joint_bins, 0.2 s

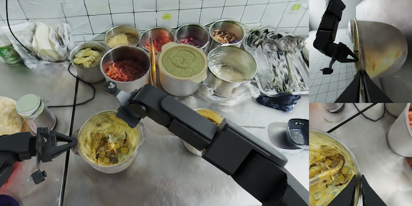R joints -48 5 57 -76 -42 3 70, 497 95 149, 28 43 -86, 83 -56 0, 10. L joints 26 -54 -47 78 -41 15 63, 409 244 158, 13 -97 -20, -2 20 -98, 6. Camera 106 28 790, 56 -4 -83, -7 -100 0

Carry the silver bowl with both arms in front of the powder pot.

129 129 128 127 128 128 128 0 127 128 128 130 128 127 127 0
